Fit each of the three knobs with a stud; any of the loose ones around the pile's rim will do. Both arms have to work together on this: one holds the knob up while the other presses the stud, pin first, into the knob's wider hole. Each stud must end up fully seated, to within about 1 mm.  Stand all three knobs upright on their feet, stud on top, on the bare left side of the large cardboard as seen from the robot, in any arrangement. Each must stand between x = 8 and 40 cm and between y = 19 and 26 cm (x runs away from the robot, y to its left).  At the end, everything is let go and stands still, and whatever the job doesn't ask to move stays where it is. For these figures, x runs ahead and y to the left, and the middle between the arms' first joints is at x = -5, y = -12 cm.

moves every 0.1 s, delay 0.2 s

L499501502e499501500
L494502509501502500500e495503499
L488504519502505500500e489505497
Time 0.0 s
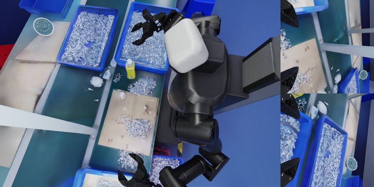C572 R480707419418557498495497600092e594701382 L470713226435557550557493582093e583692234

L482505529503508500500e482508496
L479506538504510499500e477510495
L476505547504512499500e472511495
L474505554503514500500e468510494
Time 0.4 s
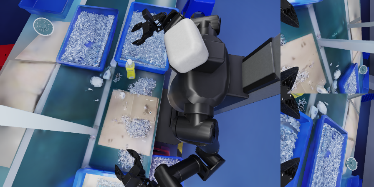C572 R480707419418557498495497600092e594701382 L465716236440556558564490576093e577695233

L475505560502516499500e464510494
L478506564500517498500e460509494
L481505567499519499500e458507494
L485506567497520498500e456504494
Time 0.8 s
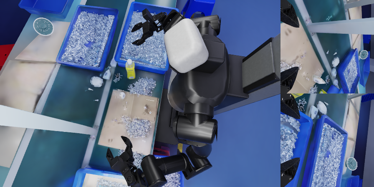C572 R480707419418557498495497600092e594701382 L455718258455556570578487561093e563698231

L490507564494520498500e454502494
L495508560492520498500e455499494
L500512554490519498500e456496494
L503515545487518498500e457493493
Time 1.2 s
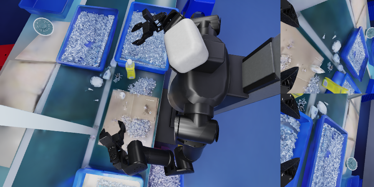C572 R480707419418557498495497600092e594701382 L451722283476562574591488539093e546699229

L506518536485518499500e458490493
L507520526483517499500e461488493
L507523515482514499500e464487494
L506523506482512500500e468485493
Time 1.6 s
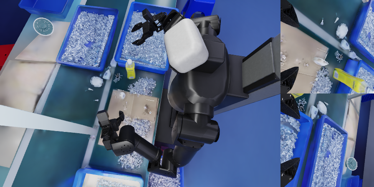C572 R480707419418557498495497600092e594701382 L453729297494577563598492518093e530696226

L505524497482511501500e471484492
L504523489481510501500e474484492
L502521483482508501500e477484493
L501518481484506501500e481485493
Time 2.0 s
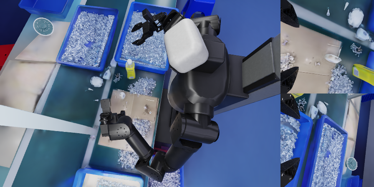C572 R480707419418557498495497600092e594701382 L455738296501591541600496505093e518690223

L499516478485504501500e484486494
L499513479487504501500e487488495
L499510482490503501500e490490495
L499507485492502501500e493492496
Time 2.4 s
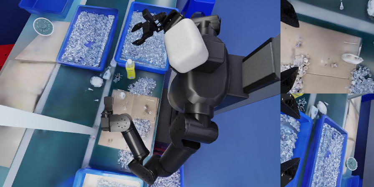C572 R480707419418557498495497600092e594701382 L454745288502598521600499499093e511685221

L498503491495501501500e496495498
L499501496e498498499
hold
hold
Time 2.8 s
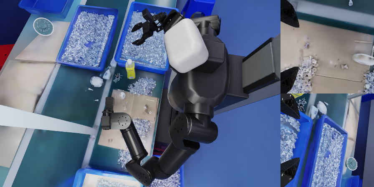C572 R480707419418557498495497600092e594701382 L454746284501599514600500497093e509683220

hold
hold
L499502501502493502460
L499504501505485503460
L501505503507483503460
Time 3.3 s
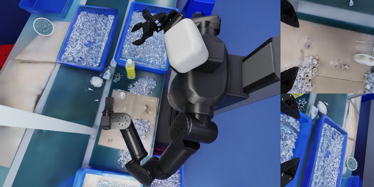C572 R480707419418557498495497600092e594701382 L453747284499599515600501501088e510684220

L501505503506483503460
L501505503506482503473
L501505504507482503483
L500505503507482504493
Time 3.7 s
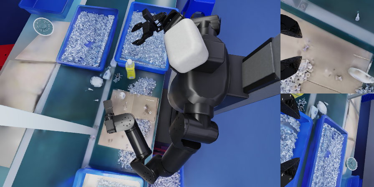C572 R480707419418557498495497600092e594701382 L453749284489597521596505527035e517689223

L500505503506483504500
L502505503506483503500
L501505503507482503500e531523530
L501505503507482503500e535523536
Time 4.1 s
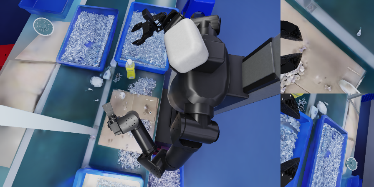C572 R480707419418557498495497600092e594701382 L452751285477594525586507551028e526696230

L504508504507482502500
L501507502507482502500
L501506502507482503500
L501505501507481503500e535510548
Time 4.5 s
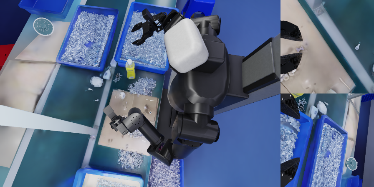C572 R480707419418557498495497600092e594701382 L451753285466590526570506571028e539703243

L502506502507482503500e534506550
L502508502506484502500
L502508501506486501500
L502508501504490501500
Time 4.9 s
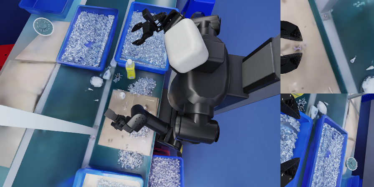C572 R480707419418557498495497600092e594701382 L451755286455586523551503586028e550706257

L501508496502493501500
L501510498501497501500
L501511497
L502508498
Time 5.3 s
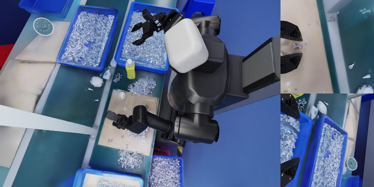C572 R480707419418557498495497600092e594701382 L451758286451584522542500591028e554706261

L502504498
L501501499500499499472
L501501500500500499472
L500501500500500500481
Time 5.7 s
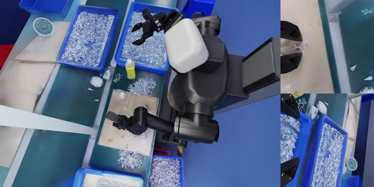C572 R480707419418557498495497600092e594701382 L451760286452585522541500591020e555706260

L500501500500500500489
L501501500500500500489
L501501500500500500489
L503496498
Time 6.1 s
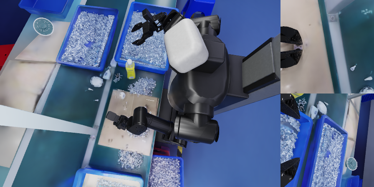C572 R480707419418557498495497600092e594701382 L451760286451584522542500591012e555706260

L506491497
L503487498
L501486500
L498485501
L496483502
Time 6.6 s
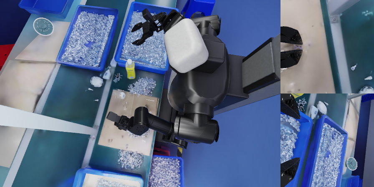C572 R480707419418557498495497600092e594701382 L453757285452585522541500591012e555706259

L495483502
L494484504
L495486506
L495486506
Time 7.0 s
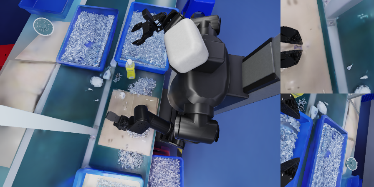C572 R480707419418557498495497600092e594701382 L452751284452585521541501591012e552706259

L497491505
L498496503
L499498502
L499498501
